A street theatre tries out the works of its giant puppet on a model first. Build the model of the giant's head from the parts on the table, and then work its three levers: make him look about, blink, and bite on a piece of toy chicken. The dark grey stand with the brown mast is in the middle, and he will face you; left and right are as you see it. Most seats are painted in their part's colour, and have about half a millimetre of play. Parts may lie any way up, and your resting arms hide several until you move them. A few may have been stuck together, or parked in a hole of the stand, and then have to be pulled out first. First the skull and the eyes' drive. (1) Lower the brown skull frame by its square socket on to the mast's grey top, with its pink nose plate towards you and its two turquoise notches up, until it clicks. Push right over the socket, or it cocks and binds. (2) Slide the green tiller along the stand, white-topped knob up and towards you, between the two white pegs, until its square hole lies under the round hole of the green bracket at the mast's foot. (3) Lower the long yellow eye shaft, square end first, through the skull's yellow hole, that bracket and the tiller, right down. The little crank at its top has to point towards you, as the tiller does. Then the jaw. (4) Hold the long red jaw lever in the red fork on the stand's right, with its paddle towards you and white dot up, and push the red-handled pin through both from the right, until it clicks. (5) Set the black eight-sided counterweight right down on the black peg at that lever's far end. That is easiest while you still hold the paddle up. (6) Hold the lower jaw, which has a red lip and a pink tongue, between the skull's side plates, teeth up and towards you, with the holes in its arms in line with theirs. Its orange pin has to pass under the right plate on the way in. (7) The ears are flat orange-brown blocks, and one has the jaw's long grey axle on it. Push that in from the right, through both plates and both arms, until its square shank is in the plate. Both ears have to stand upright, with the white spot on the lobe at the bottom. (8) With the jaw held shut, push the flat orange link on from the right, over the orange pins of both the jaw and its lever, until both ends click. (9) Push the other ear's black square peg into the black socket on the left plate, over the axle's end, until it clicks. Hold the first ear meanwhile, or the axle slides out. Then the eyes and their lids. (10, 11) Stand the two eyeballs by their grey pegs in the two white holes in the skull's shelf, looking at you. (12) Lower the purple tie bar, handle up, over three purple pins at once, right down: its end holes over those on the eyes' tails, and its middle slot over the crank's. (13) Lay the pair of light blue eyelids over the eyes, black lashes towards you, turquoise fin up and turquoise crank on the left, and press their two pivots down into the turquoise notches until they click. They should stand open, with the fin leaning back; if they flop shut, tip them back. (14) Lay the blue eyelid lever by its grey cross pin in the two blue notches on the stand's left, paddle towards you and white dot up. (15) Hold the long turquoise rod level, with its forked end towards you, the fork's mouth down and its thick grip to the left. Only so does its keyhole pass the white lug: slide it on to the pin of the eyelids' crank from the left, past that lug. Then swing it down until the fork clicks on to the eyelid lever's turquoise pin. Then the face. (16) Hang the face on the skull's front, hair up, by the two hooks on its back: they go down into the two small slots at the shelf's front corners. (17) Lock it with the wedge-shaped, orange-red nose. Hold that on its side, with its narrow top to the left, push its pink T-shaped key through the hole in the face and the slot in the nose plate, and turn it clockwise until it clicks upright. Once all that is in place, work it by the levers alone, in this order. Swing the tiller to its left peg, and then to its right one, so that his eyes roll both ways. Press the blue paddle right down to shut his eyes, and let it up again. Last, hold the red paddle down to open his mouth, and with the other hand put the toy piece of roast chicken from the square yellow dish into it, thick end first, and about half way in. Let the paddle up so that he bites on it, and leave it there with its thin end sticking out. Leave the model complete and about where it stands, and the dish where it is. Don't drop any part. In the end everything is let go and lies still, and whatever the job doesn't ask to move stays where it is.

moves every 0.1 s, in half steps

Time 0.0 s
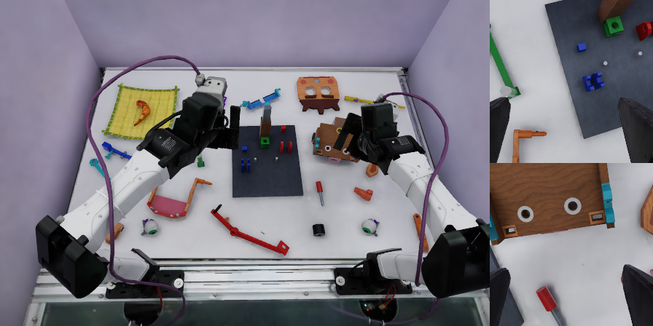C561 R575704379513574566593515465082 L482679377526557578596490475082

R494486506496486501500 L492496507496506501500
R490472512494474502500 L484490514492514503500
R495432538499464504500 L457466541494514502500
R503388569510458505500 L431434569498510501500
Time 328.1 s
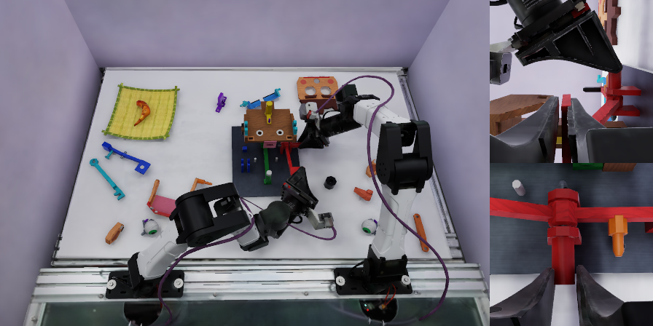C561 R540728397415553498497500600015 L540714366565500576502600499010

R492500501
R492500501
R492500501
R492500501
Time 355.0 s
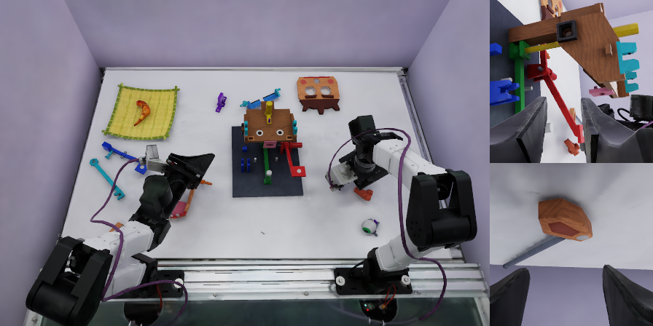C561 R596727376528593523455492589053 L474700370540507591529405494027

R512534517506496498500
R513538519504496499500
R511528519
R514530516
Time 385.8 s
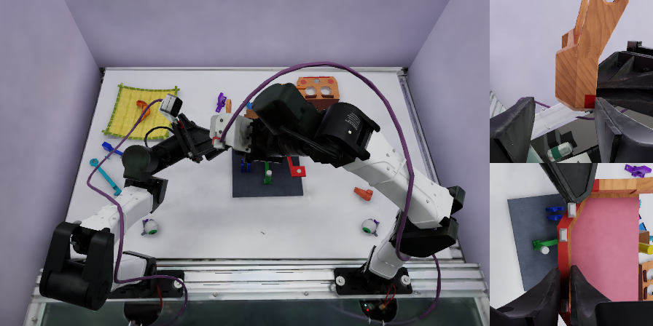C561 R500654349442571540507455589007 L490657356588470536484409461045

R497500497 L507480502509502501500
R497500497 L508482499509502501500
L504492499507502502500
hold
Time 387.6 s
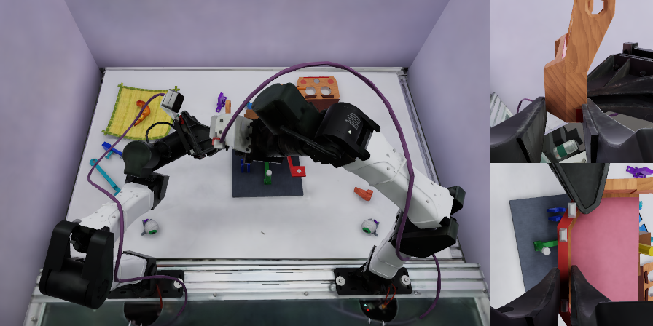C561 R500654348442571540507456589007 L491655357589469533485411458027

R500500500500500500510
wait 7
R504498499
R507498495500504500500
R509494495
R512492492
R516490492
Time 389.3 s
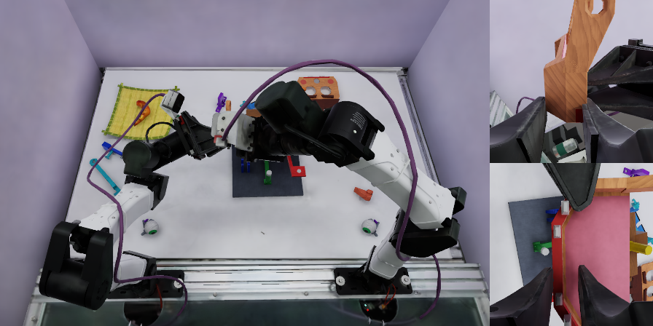C561 R501652348441570540508456589018 L491655356589469533485411458027

R526490484498502494500
R532488482498502494500
R536486481497504492500
R535484479498504494500
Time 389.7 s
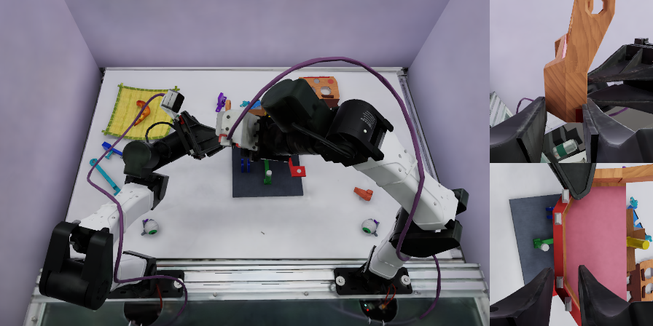C561 R503649347440569540508455589018 L491654356589469533485411458027

R535476479499502496500
R526488484
R521500488498504494500
R514512493497504491500
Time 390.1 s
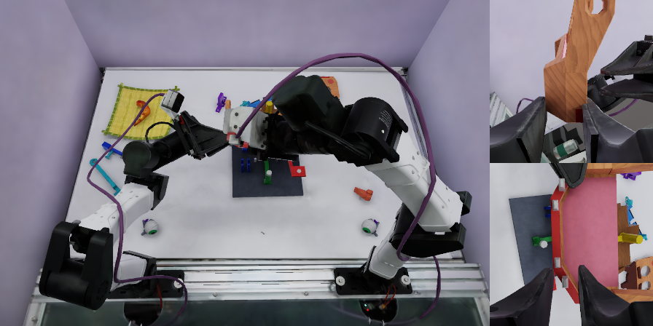C561 R505645345439568540508455589018 L491654356589469533485411458027

R513514493497504491500
R513514495497504492500
R511512496497504492500
R509512497498504494500
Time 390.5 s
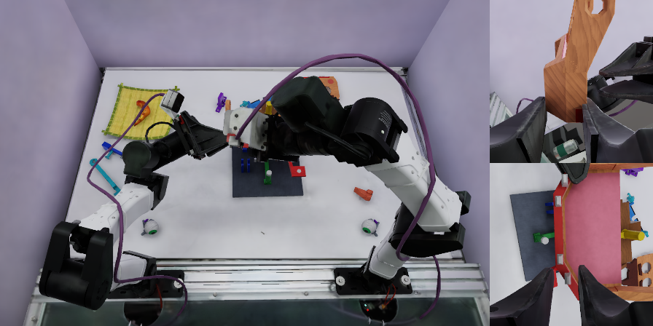C561 R506645344440569541508455589018 L491654356589469533485411458027

R508510497498502494500
R504506499
R504506501
hold
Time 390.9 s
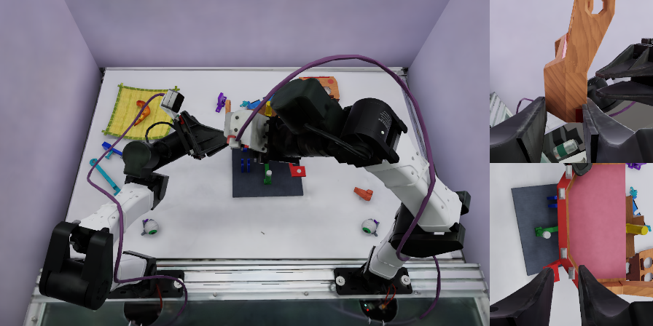C561 R507646344442571541508455589018 L491654356589469533485411458027

hold
hold
L503508503495498498490
L505516509492496496490
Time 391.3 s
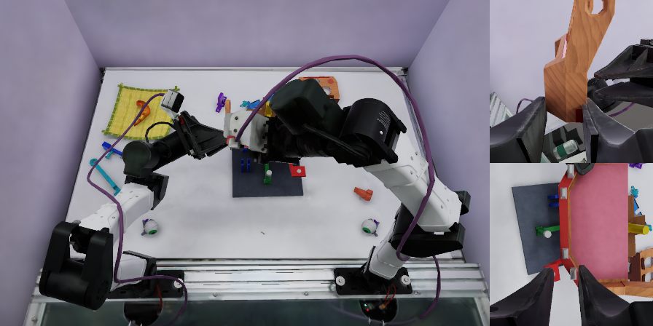C561 R507647344443571540508456589018 L491654357589469534485411457027

L519550510480498497490
L534586511467500497490
R497496499 L550636503449504501490
R497496499 L556668497438504505490
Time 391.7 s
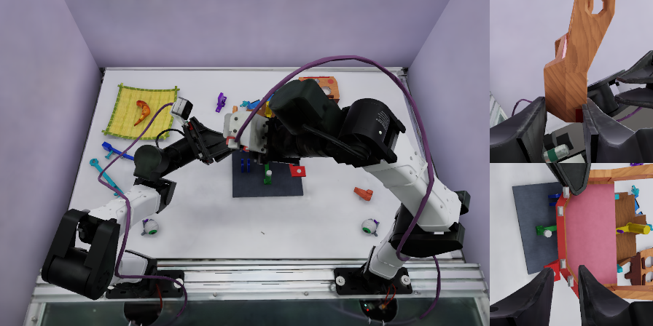C561 R507647344443571540508456589018 L496664357589472537483406469027

R497496499 L553674481438504510490
R498496501 L548668468442504510490
R498496501 L535656462448502514490
R498496501 L525648457450500516490
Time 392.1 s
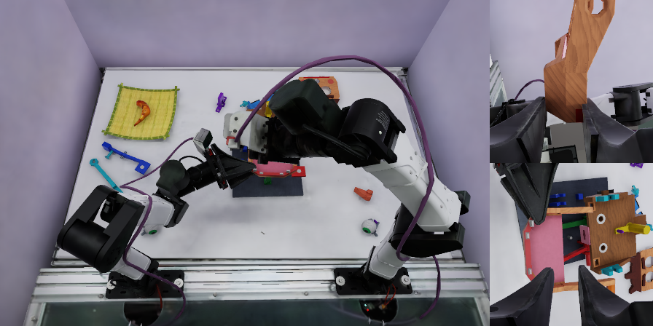C561 R507647344443571540508456589018 L504689353591490540490401498027

R498496501 L506622475457494516490
R498496501 L493604492463490515490
R498496501 L485580516471486513490
R498496501 L482570528475486513490
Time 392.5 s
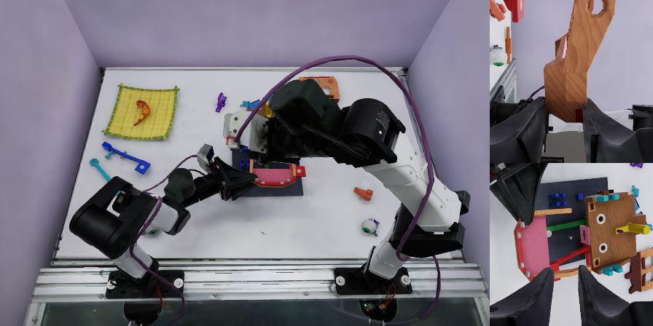C561 R507647344443571540508456589018 L505701353589502545496401513027

L483562529479488512490
L481554535481486511490
R498496501 L487538524486492507490
R498496501 L494524513491498505490
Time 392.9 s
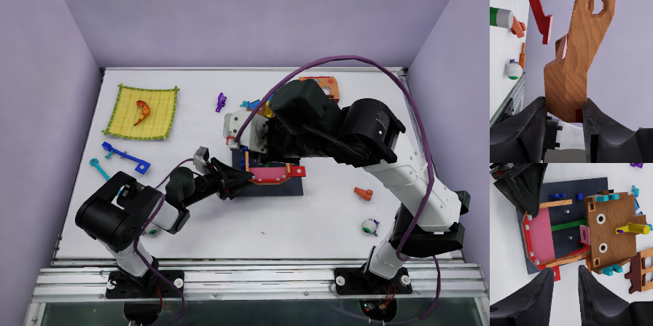C561 R507647344443571540508456589018 L502707357586509551499402519027

R497496499 L498514505494502502490
R497496499 L498514501
R498496501 L499514498494502502490
L499514498494502502490
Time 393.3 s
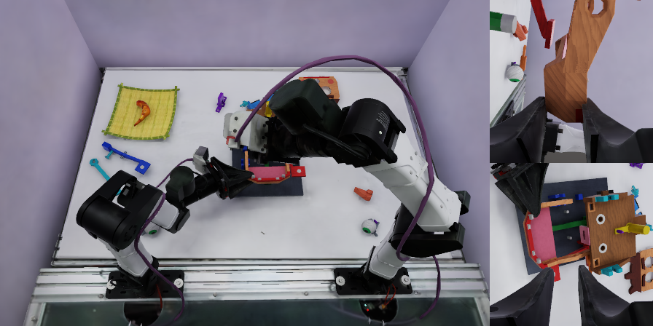C561 R507647344443571540508456589018 L502707358585510551499402520027

L501510496
L501508496
L501504497
hold
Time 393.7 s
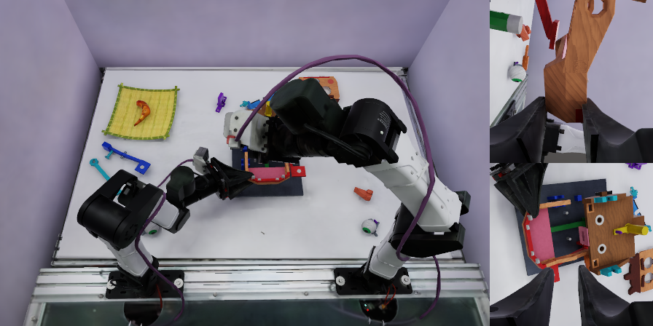C561 R507646344442571541508455589018 L502708358585511551500402521027

hold
hold
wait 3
L499500504
L500502511
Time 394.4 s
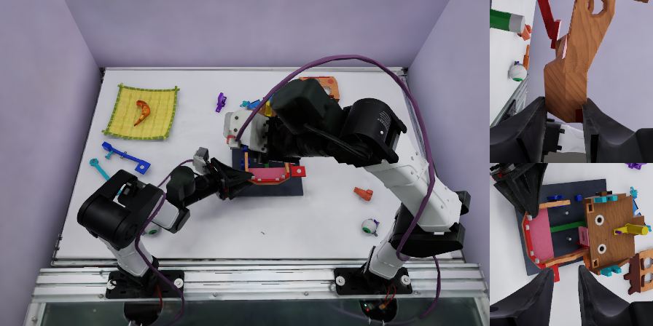C561 R507646344442571541508455589018 L502709358585511551500402522027

L499504515
L500504519
L501502515
L501500515
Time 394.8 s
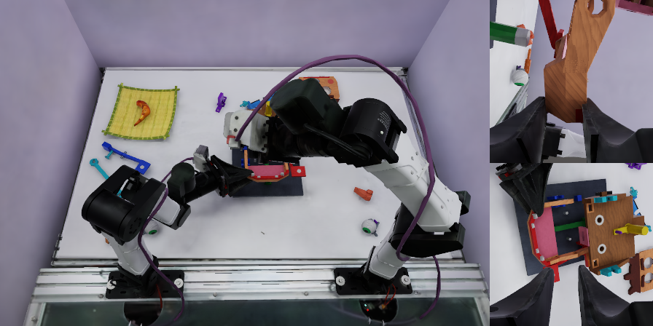C561 R507646344442571541508455589018 L502710361585512551500403523027

L501500515
L502500516
L502500518
L502498518506502498490
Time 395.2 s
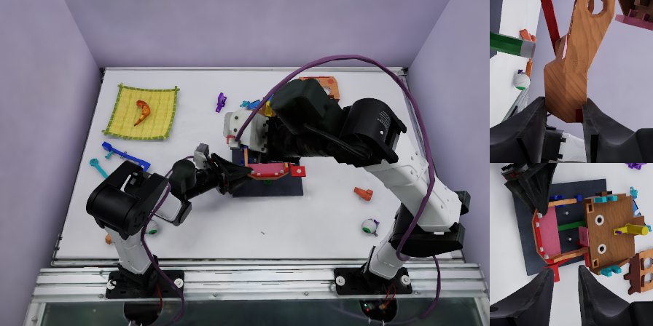C561 R507646344442571541508455589018 L502712364585514551501403525027

L503496514506502498490
L503494514508502497490
L503494514508502497490
L501496515506502498490
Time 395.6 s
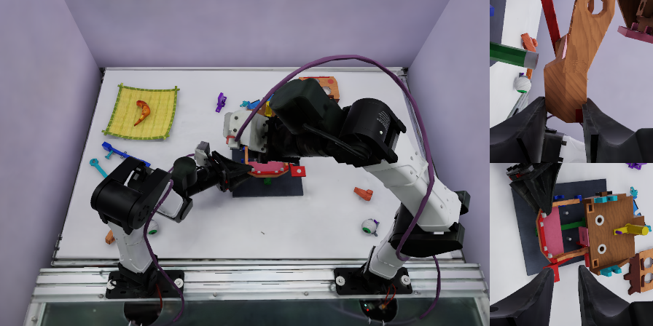C561 R507646344442571541508455589018 L502713366585514551501403525027

L500496517506502498490
L502496516508502497490
L503498514506502498490
L503498514
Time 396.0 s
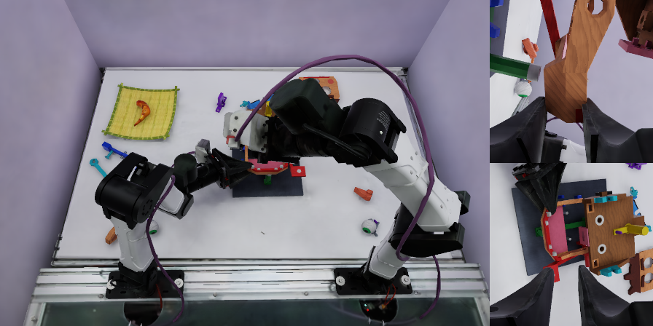C561 R507646344442571541508455589018 L502714369585514550501403525027

L501494515506500498490
L502494518506500498490
L502498518
L502500516
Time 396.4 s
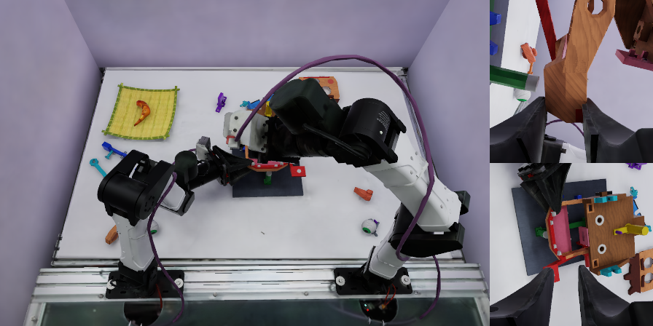C561 R507646344442571541508455589018 L502714372585513551500403525027

L501500515
L501498515
L504496516
L504496516
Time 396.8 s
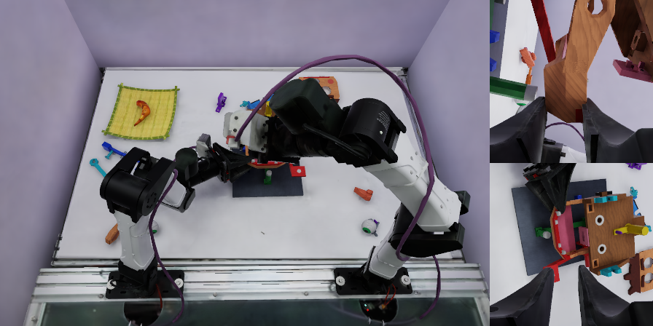C561 R507646344442571541508455589018 L503714374585512551500403524027

L504498518
L504502516
L503506514
L503504514
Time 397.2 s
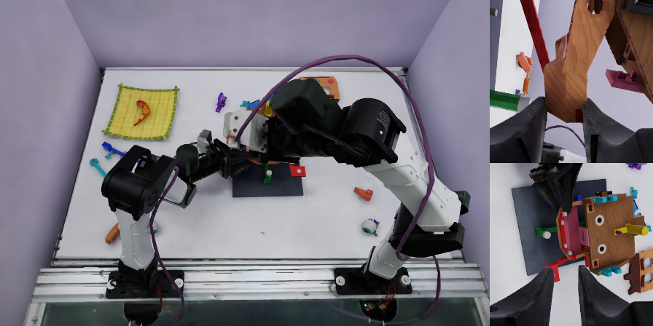C561 R507646344442571541508455589018 L503713377585511551499403523027

L503504514
L504504516
L502504518
L502504516
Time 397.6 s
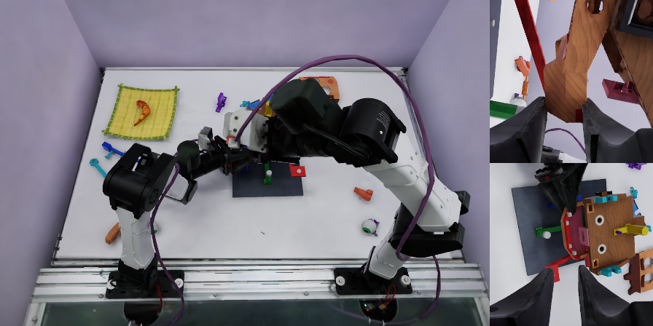C561 R507646344442571541508455589018 L504713379585511551499403523027

L501506508
L501506502
L501506497
L501506497
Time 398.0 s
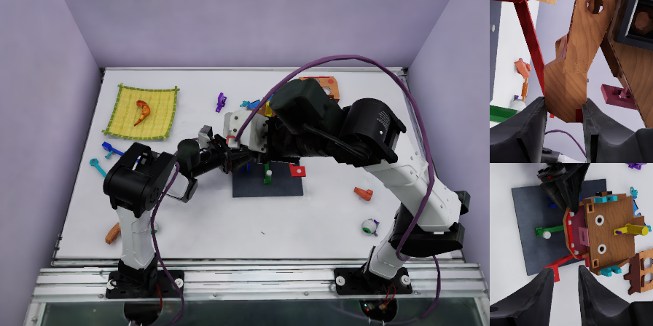C561 R507646344442571541508455589018 L504713381585511551499403523027

L501504497
L501504497
L502504499
hold
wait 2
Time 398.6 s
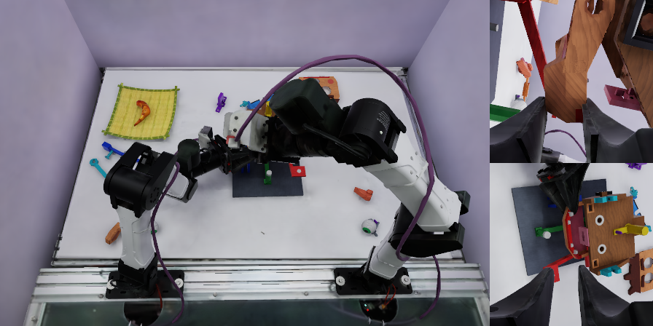C561 R507646344442571541508455589018 L504714381585512551500403524027

hold
hold
L500498500504500499490
L499496498
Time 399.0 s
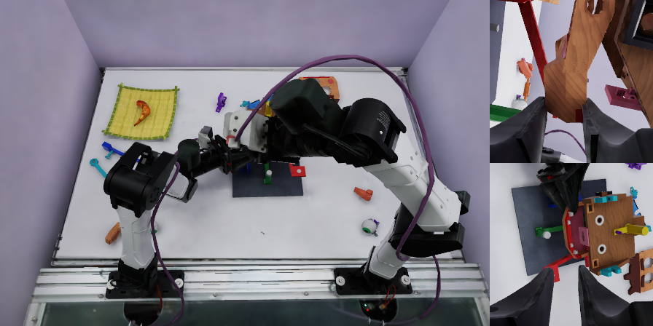C561 R507646344442571541508455589018 L504714381585512551500403524027

L499496498
L499492498
L499492498
L499492498
L499492498
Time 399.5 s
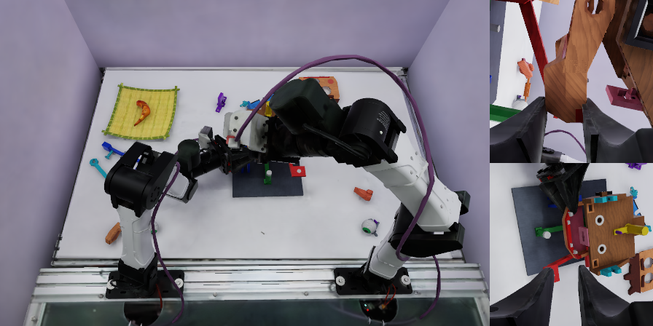C561 R507646344442571541508455589018 L504714381585512551500403523027

L499494498
hold
hold
hold
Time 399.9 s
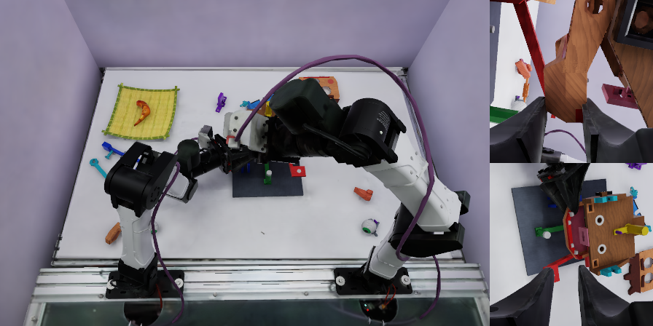C561 R507646344442571541508455589018 L504713381585510551499402521027

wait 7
L499504498498502501490
L501504497
L499504498
hold
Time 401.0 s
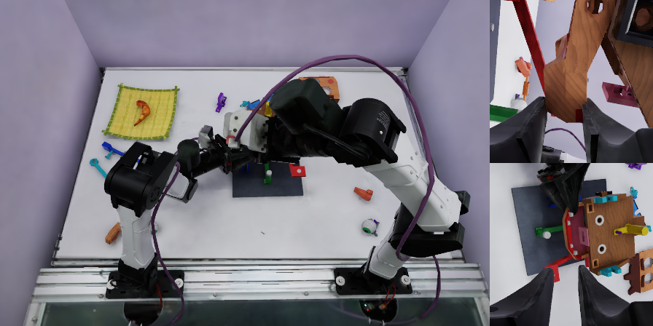C561 R507646344442571541508455589018 L504713380586510550499402521027

hold
hold
hold
hold
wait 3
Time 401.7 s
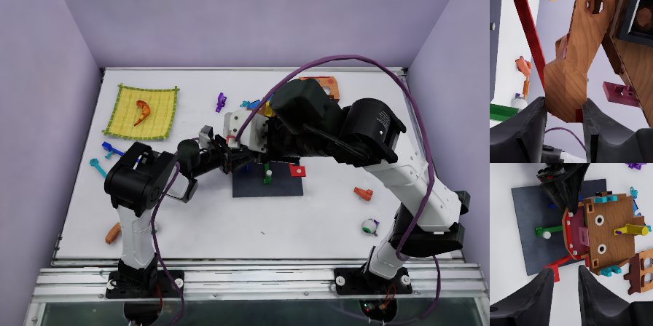C561 R507646344442571541508455589018 L504713380586511550499402522027

hold
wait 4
L500496500504500501490
L501494502509500501490
L501490502513500502490
